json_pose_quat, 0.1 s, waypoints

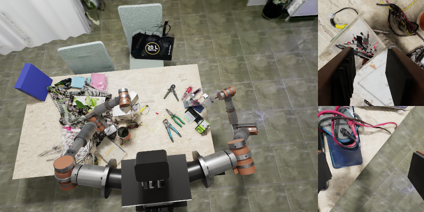R 455 -443 138, 28 2 -96, 62 -76 17, 72. L 420 145 226, 0 -1 -100, -76 65 -1, 27. Camera 19 -28 1348, 33 -2 -94, -9 -100 -1
{"right": {"position": [0.455, -0.443, 0.138], "rotation": [0.041, 0.929, 0.342, 0.135], "gripper": 0.072}, "left": {"position": [0.420, 0.145, 0.226], "rotation": [0.002, 0.421, -0.907, 0.005], "gripper": 0.027}}

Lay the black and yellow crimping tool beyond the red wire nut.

{"right": {"position": [0.456, -0.442, 0.139]}, "left": {"position": [0.422, 0.144, 0.229], "rotation": [-0.001, 0.424, -0.906, 0.002]}}
